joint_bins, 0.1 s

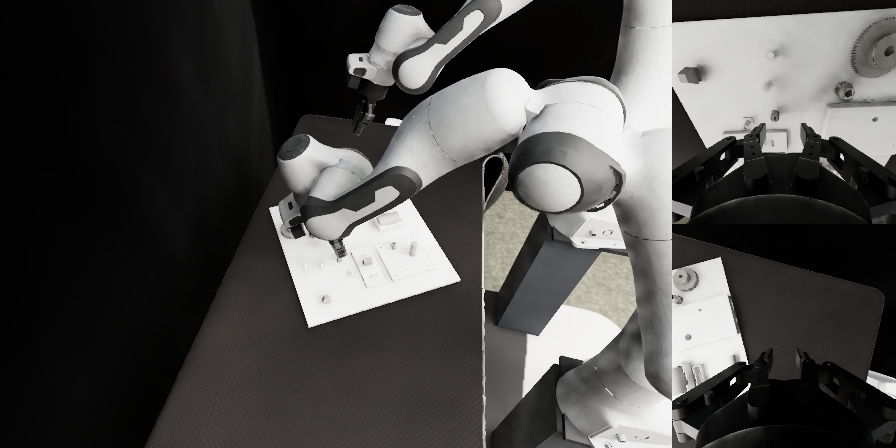R joints -36 19 28 -125 -1 157 -73, 626 -319 148, 29 10 -95, 32 -95 0, 33. L joints -18 37 2 -99 -15 125 -84, 582 36 57, -23 -13 -96, 53 -85 -1, 47. Camera 407 676 890, 18 -63 -75, -96 -27 0

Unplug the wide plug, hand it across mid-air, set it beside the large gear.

128 128 128 128 128 128 128 97 130 125 127 121 124 129 129 141
